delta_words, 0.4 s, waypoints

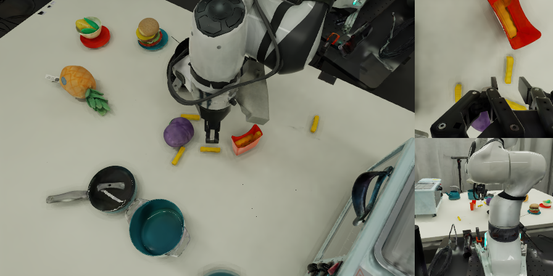R 3 592 314, -3 100 0, -2 0 -100, 35. Camera 665, -1 89 45, 100 1 0

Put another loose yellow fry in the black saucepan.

R down 13 near 13 cw 3 tipright 2 close 1
